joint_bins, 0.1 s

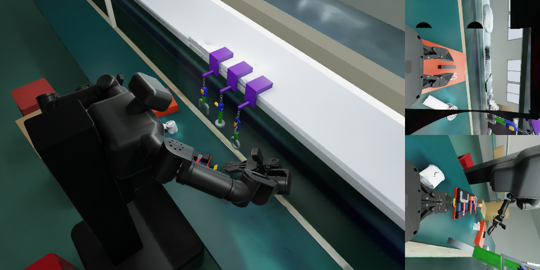R joints -61 -45 100 -56 -59 -46 96, 328 -153 71, -59 70 -40, 76 65 1, 0. L joints 70 23 48 -120 43 0 -32, 244 483 104, 87 -15 -46, -18 -98 0, 40. Camera -234 -789 1292, 37 54 -76, 82 -57 -1

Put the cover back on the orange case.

129 128 128 128 128 127 128 0 128 128 128 128 128 128 128 95
